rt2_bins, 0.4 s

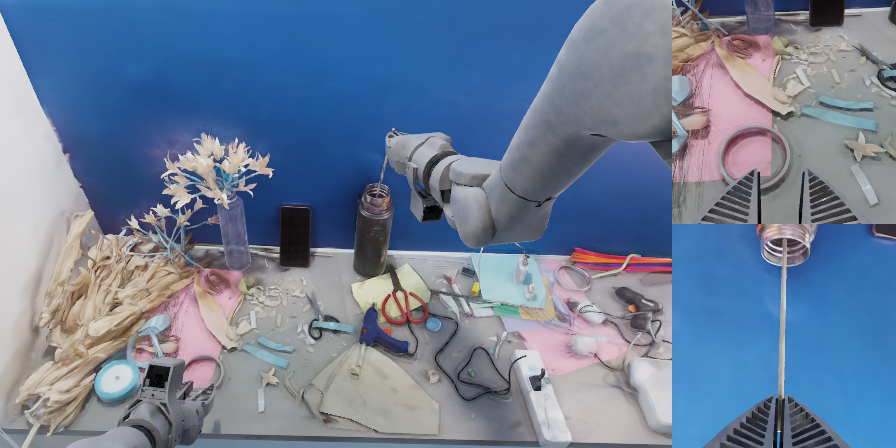R 726 -85 426, 93 19 -31, -20 98 -2, 3. L 380 264 93, 70 -7 -71, -11 -99 -1, 32. Camera -35 39 876, 75 -2 -66, 1 -100 3

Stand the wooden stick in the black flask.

0 146 131 93 124 147 128 255 128 128 128 128 128 128 187
